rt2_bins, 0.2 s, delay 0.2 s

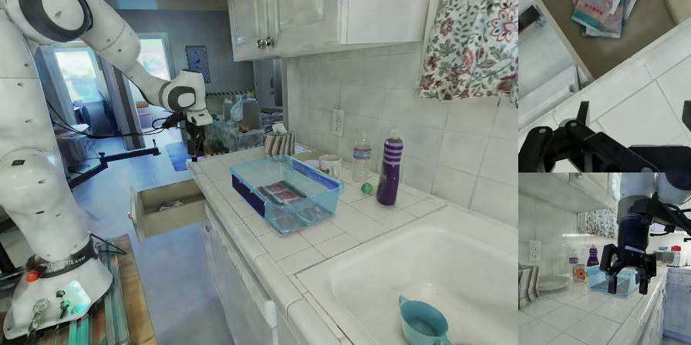R 461 315 109, -2 20 -98, 62 77 14, 88. Camera 156 -695 438, 47 79 -38, 84 -53 -7

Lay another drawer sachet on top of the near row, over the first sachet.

0 112 139 121 127 130 119 0
